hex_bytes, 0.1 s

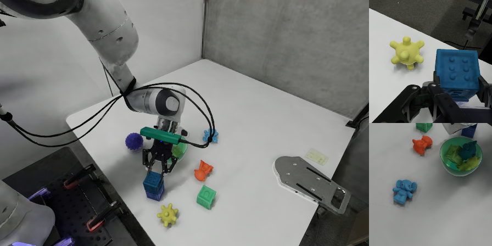R -105 604 357, -23 68 -69, -95 -1 31, 48. Camera 706, 0 68 73, 100 -1 0

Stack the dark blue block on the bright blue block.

800800800800800800EA2
